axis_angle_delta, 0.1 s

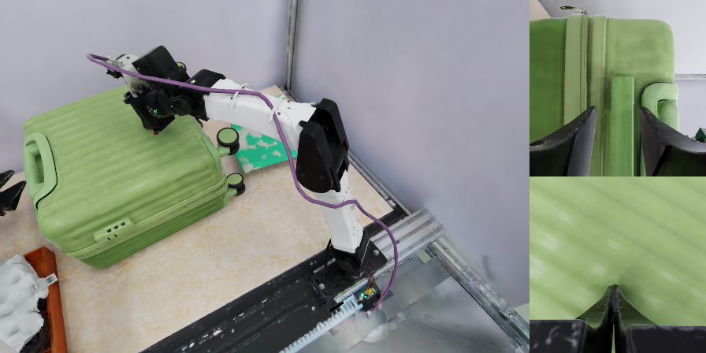R 482 2 273, 72 47 -51, 55 -84 0, 0. L 573 354 166, 82 -57 -1, 2 0 100, 40. Camera -114 3 753, 52 -29 -80, -49 -87 0

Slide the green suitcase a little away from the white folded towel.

right position: 0.4 0.0 1.6; rotation: 0.46 -0.87 -0.16 3.1
left position: 0.1 -0.2 0.0; rotation: -0.43 -0.59 -0.68 0.5; gripper: 4.0
